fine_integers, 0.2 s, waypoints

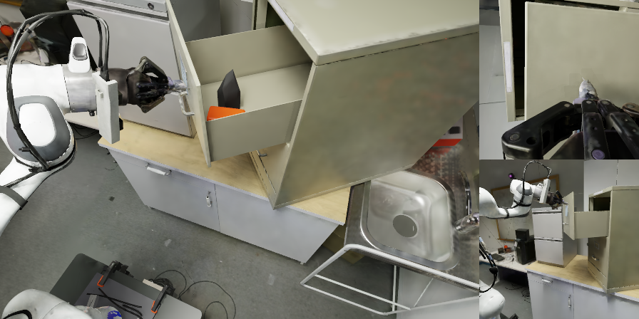R 550 -154 682, 73 -61 -31, -26 18 -95, 0. Camera 149 -455 1115, 52 21 -83, 40 -92 2
54973,-15385,68159,-9669,19943,-14643,21

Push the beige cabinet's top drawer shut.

58687,-19604,68121,-8966,19968,-15037,10
